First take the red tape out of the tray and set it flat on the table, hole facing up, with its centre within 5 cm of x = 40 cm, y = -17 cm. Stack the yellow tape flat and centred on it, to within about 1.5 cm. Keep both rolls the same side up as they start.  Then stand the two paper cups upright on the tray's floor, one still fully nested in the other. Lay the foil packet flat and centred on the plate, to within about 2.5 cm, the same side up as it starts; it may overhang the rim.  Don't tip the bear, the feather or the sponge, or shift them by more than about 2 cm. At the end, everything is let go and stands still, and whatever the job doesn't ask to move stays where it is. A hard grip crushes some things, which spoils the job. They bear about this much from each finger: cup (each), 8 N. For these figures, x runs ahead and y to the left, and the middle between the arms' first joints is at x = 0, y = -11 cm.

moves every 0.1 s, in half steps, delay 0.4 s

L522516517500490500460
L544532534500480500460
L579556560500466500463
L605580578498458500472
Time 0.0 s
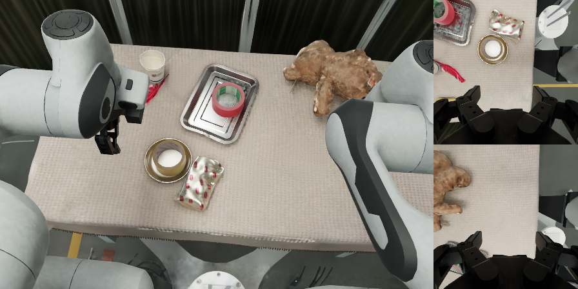C567 R572688331500600502492502400085e563606211 L447691339501600497492497400085e438604223

L622594590496452500481
L627600596492448499490
L630600603492446499500
L630600607492444499500
L632600609494444497500
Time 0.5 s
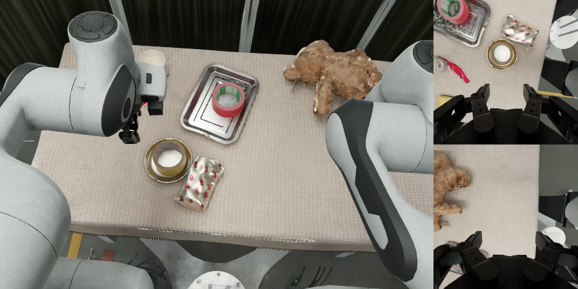C567 R572688331500600502492502400085e563606211 L456696346500600501507501400051e440602231

L630600609494444497500
L625600610494444499500
L623602610494446499500
L625602610496446500500
L629604611496446500500
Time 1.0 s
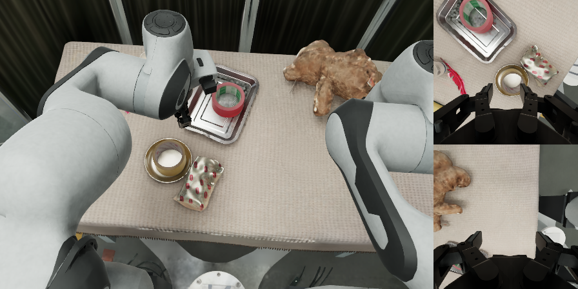C567 R572688331500600502492502400085e563606211 L479712362500600501539501408045e446598259

L628604609496446500500
L626604608496446500500
L603590595498454502500
L582578583498462502500
L549554558500476504500
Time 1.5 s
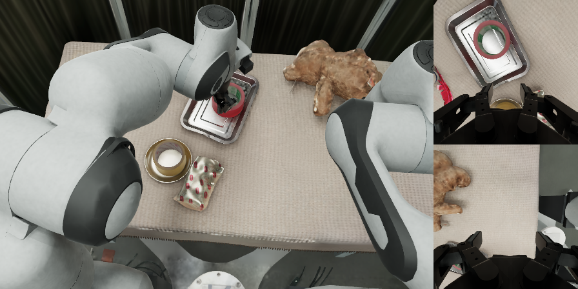C567 R572688331500600502492502400085e563606211 L501727379501600501567500426045e452604288

L526534537500486504500
L507518523500492504500
L501510512500496504500
L497508508
L498508504
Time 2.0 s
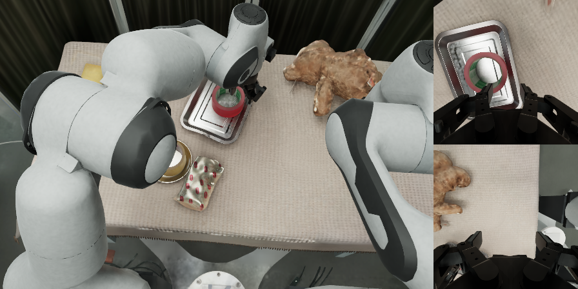C567 R572688331500600502492502400085e563606211 L517740392502600500583499444045e459616307

L498510502
L500508500
L500506500
hold
hold
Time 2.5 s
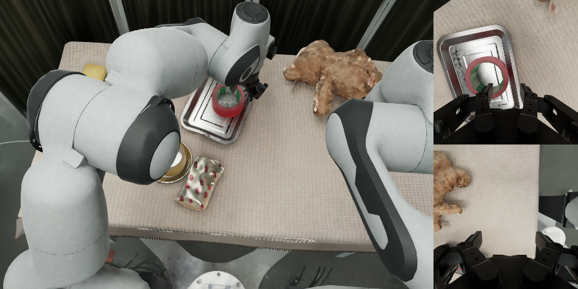C567 R572688331500600502492502400085e563606211 L518740394501600501584500446045e460618308

hold
hold
hold
hold
L500522500
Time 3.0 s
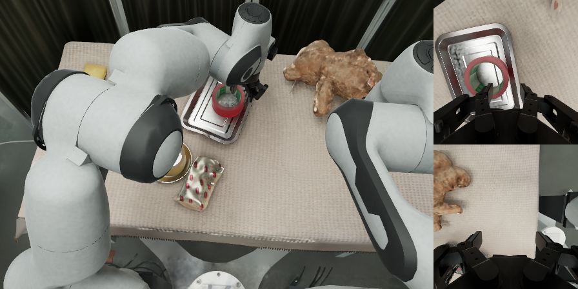C567 R572688331500600502492502400085e563606211 L518741394500600500584500446045e461619310

L500546502
L502566502
L505578505
L509572509
L509560511
L511546511
L509534511
L509524511
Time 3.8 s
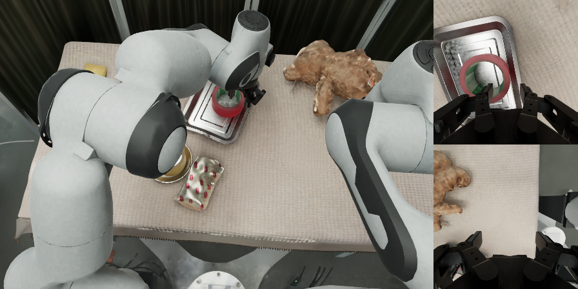C567 R572688331500600502492502400085e563606211 L517749393498600499584500446045e462622312

L509516511
L509510511
L509506511
L509504509504498497460
L507504509504498497460
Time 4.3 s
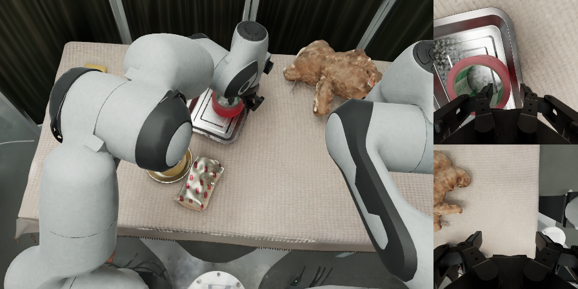C567 R572688331500600502492502400085e563606211 L517757393498600498584500446045e463626315

L505504507502500498460
L504504502502500498467
L502502502500500498475
L500500500500500500484
L500500500500500500485
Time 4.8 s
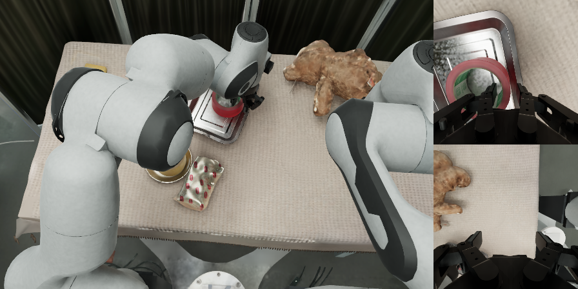C567 R572688331500600502492502400085e563606211 L518758394499600499584500446029e464626316

L500500500500500500485
L500500500500500500485
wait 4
R508506497500480500500 L500470498
R519510494500458500500 L500438496
R529516492498436500500 L511420461
R536522488498424500500 L520408424
R536528486498416500500 L530422371
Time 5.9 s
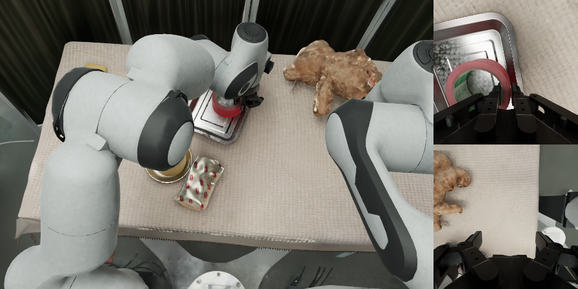C567 R572688331500600502493502400085e564606211 L518758395500600500584500446015e464626316

R534530486498414500500 L533442333
R532530488498412500500 L529462312494498501490
R530530490500410500500 L526472310
R530530490500410500500 L523476315
R530530490500410502500 L518476321
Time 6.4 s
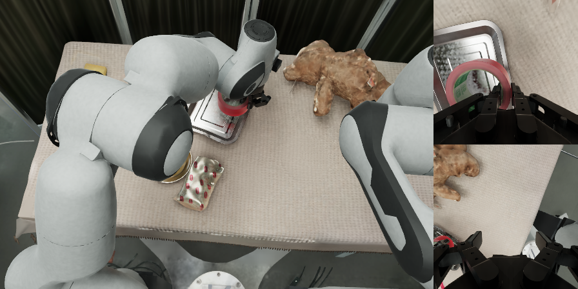C567 R578689330500600501532501405085e567606211 L523750389500600502584501446015e464621310

R525528491500420502500 L511476348
R521524493502428502500 L506474372
R511518495502452500500 L492476416
R502514498504470500500 L484478452
R496510500504484500500 L479480475
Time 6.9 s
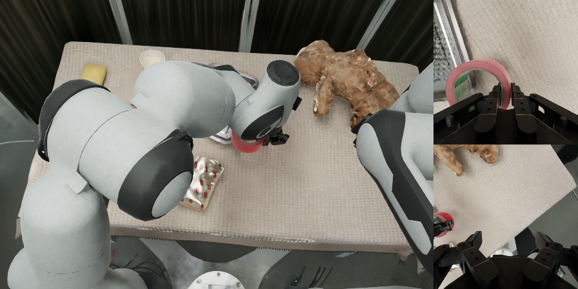C567 R586693328500600499576499435085e574606211 L533748359500600500584500445015e466612298

R494508499504490500500 L480482485
R494508499502492500500 L482484486
R494508499502494500500 L483486488
R496508500 L487488490
R498506500 L493492493
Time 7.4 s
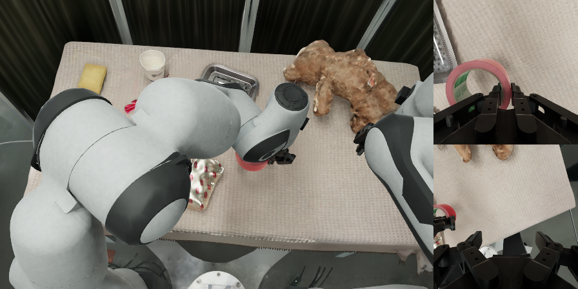C567 R588695327500600498589499454085e577607211 L535747347500600500584500446015e466609291

L499498496
hold
L504504500
L506504503
L503504504
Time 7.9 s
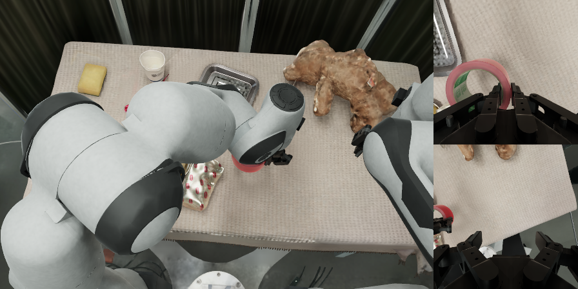C567 R587696327500600499590500457085e578607210 L533745346500600500585500447015e464607289

L503504504
L503504504
L506504503
L506504503
L506504503
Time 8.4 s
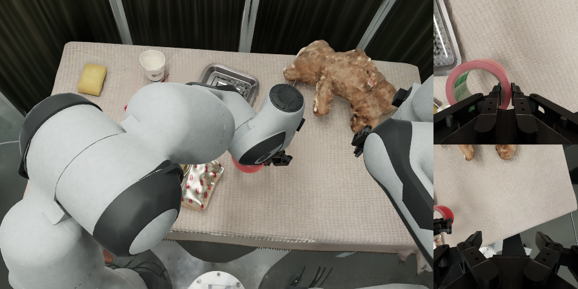C567 R587696327500600500590500457085e578607210 L532745345500600500585500447015e464607288

L506504503
L506504503
L504502502
hold
hold
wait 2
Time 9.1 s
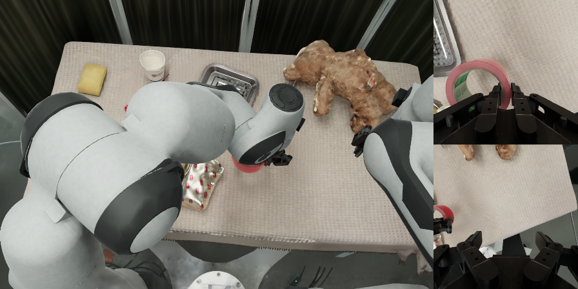C567 R587696327500600500590500457085e578607210 L533745346500600500584500446015e464607289

hold
L502524502
L503550504
L505564507
L503570508
L503560510
L503546510
L503528508
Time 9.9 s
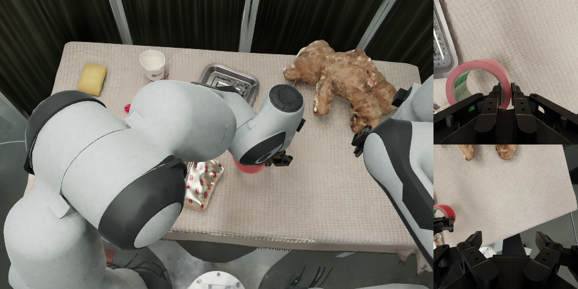C567 R587696327500600500590500457085e578607210 L534748345501600499584499446015e465608291

L503516508506498503490
L501506508506498503527
L499502506506498503527
L499500506505498505527
L497502506505498505519
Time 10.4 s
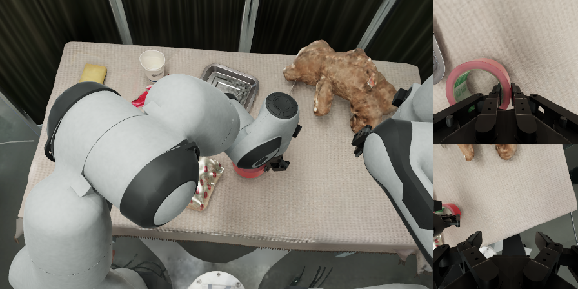C567 R587696327500600500590500457085e578607210 L534757346501600497584497446015e468613297

L496502503503498504511
L496504501
L496502500
L496502500
hold
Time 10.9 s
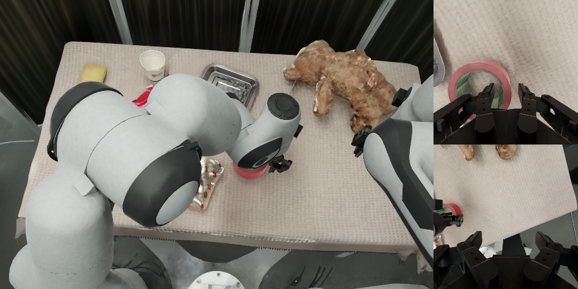C567 R587696327500600500590500457085e578607210 L534757347501600499584499446041e469613297

hold
hold
hold
hold
L498472500
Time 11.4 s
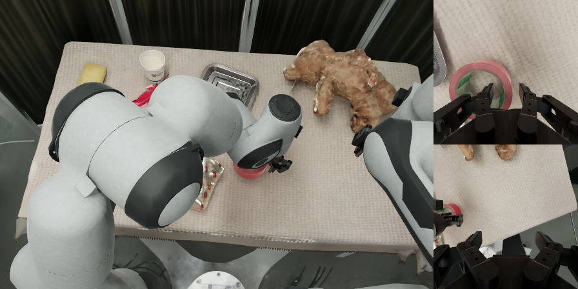C567 R588696327500600500590500457085e578607210 L534758347500600500584500446042e469613296

L496440500
L467418504
L437402504
L388416506
L346436505
L318458502
L309470498
L311474499
L318472502
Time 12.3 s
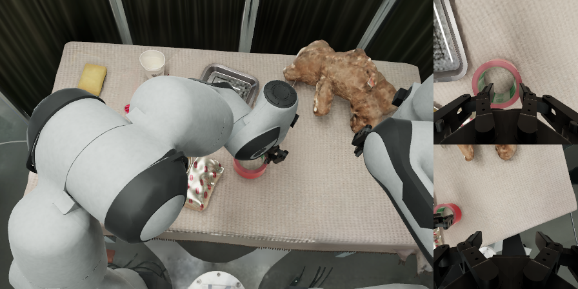C567 R588696327500600500590500457085e578607210 L527747351499600500585501447042e464608291

L324472502505502495500
L328472505505502495500
L332472503505504495500
L336474504505504495500
L367478502505504495500
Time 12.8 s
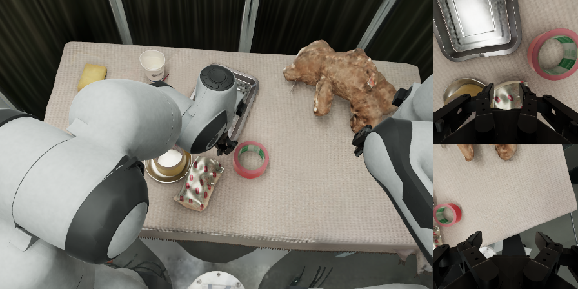C567 R588696327500600500590500457085e578607210 L494744354498600498585501447042e453602282

L393480499504502497500
L440486495502504496500
L473490491502504496500
L491492489502504496500
L498494488
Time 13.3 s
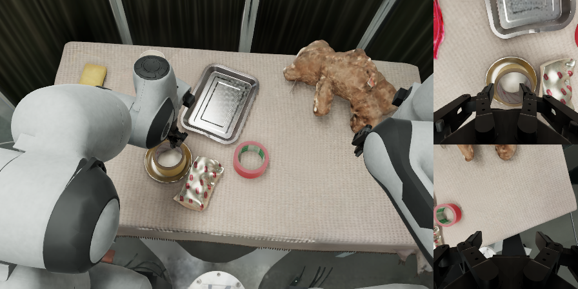C567 R588696327500600500590500457085e578607210 L464741358498600499585501447042e445599276

L498494488
L498492488
L497492490
L497494492
L499496496
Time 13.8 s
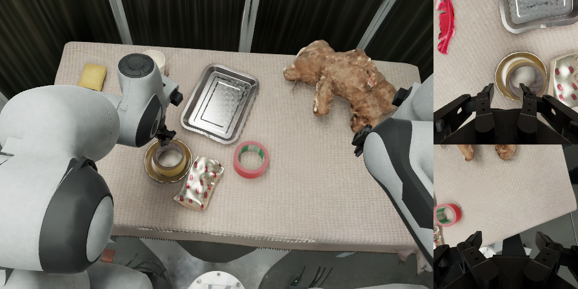C567 R588696327500600500590500457085e578607210 L458740358498600499585501447042e444599274

hold
hold
L502502502
L501502504
L500502504
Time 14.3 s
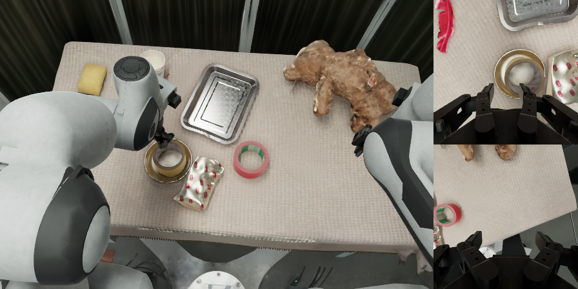C567 R588696327500600500590500457085e578607210 L458739356500600500584500446042e443598272

L500502504
L500502504
L501502504
L501502504
L501502504
L501502504
L501502504
L501502504
L502502502
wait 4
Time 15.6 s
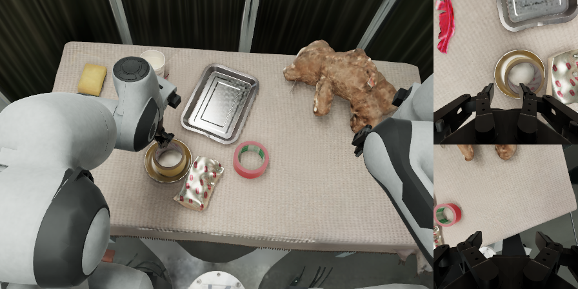C567 R588696327500600499590499457085e578607210 L458739356500600500584500446042e443598271

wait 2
L500524500
L500546502
L502566502
L500578500
L500572500
L498562500
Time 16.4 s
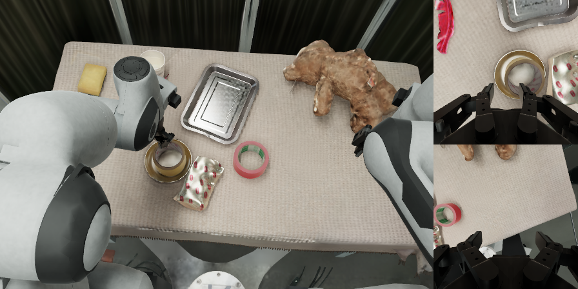C567 R588696327500600499590499457085e578607210 L458740357500600500584500446042e444599273

L498546502
L497536506
L497522506
L497514506
L497508506
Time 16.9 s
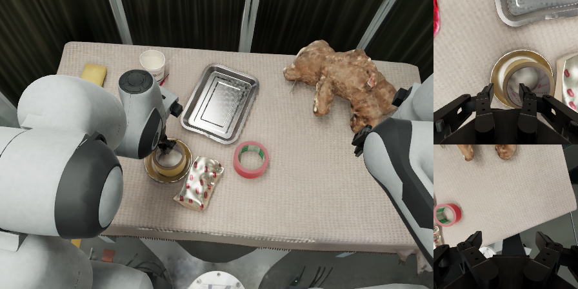C567 R588696327500600499590499457085e578607210 L459752356501600499584499446042e445601284

L497504506
L498500504502500502460
L496500503502500502460
L496500503502500502461
L496500501502500502470
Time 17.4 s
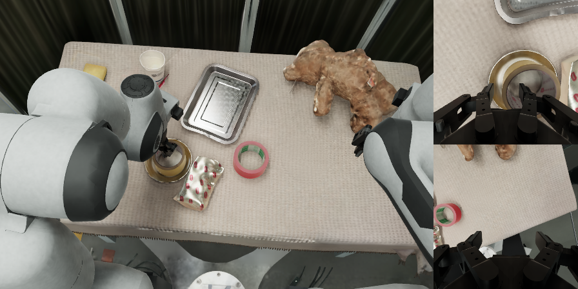C567 R588696327500600499590500457085e578607210 L459756356501600499584499446042e445603288

L496500501502500502479
L496500500500500500487
L496500500500500500490
L496500500500500500490
L496500500500500500490
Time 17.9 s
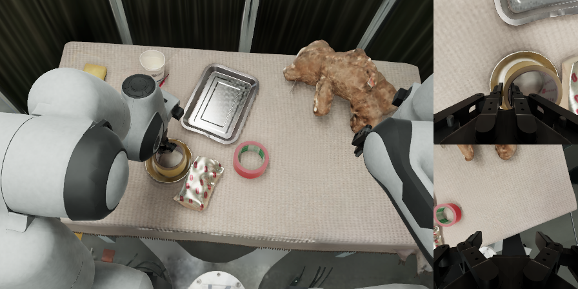C567 R588696327500600499590500457085e578607210 L459756357500600500584500446012e445603289

hold
hold
hold
hold
L500470498
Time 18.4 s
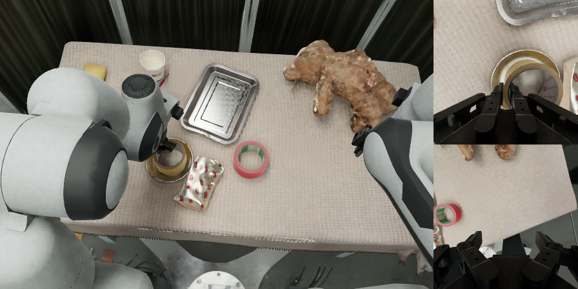C567 R588696327500600499590500457085e578607210 L458756357500600500584500446011e445603288

L502440498
L518408498
L537380496
L575382495
L610396491
L637422487
L647442484
L647464486
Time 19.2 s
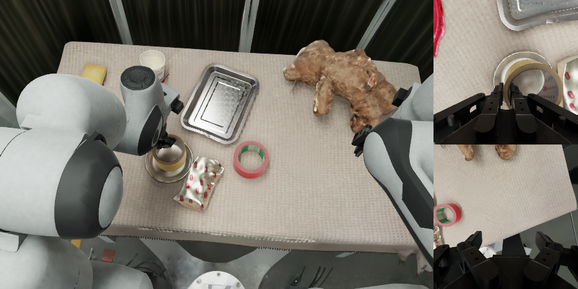C567 R588696327500600499590500457085e578607210 L459747359499600500584501446011e445601282

L644474490496496500490
L642490493494496499490
L642504495494496499490
L641520497494496501490
L639532499494496501490
